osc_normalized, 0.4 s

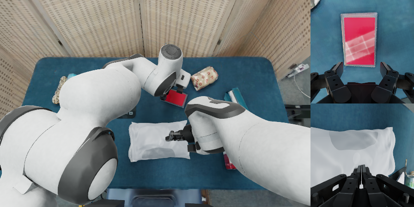R 366 -57 61, -5 68 -73, -4 73 68, 1. L 604 -41 67, 7 -1 -100, -94 33 -7, 71. Camera 199 -6 854, 39 2 -92, 4 -100 -1

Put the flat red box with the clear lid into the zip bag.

[0.000, 0.000, 0.000, 0.000, 0.000, 0.000, 0.99, -0.002, 0.009, -0.137, -0.004, -0.004, 0.000, -1.00]
